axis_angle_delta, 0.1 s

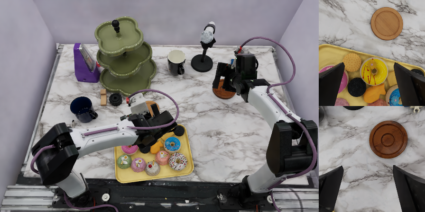R 430 -250 140, 74 8 -67, -5 -98 -17, 86. L 261 80 100, 75 22 -63, 38 -92 12, 86. Camera -165 16 955, 51 0 -86, 1 -100 0

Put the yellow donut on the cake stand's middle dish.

right position: 2.5 -1.2 0.5; rotation: -0.82 0.06 0.57 7.2
left position: -0.7 -1.0 -0.9; rotation: 0.85 -0.16 0.50 6.0
